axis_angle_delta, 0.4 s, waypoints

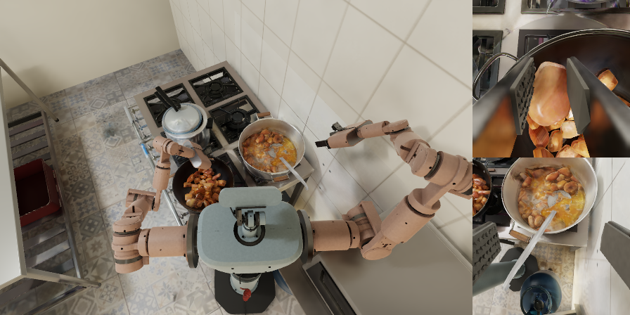R 417 -356 466, 42 38 -83, 55 -83 -10, 82. L 505 165 184, 31 -40 -86, -86 -50 -8, 24. Camera -199 32 1391, 51 0 -86, -3 -100 -2

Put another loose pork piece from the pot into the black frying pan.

left position: -2.1 8.8 -4.7; rotation: 0.86 0.45 0.24 5.0; gripper: 1.9
